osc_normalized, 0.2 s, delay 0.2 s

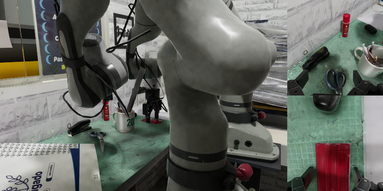R 417 -356 11, -1 0 -100, -9 -100 0, 76. L 510 -26 154, 48 -53 -70, -75 -67 0, 87. Camera -121 631 372, 50 -84 -20, -86 -51 0

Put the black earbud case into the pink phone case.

[0.211, -0.001, 0.156, -0.008, -0.082, -0.104, -0.41, 0.000, 0.000, 0.000, 0.000, 0.000, 0.000, -0.99]
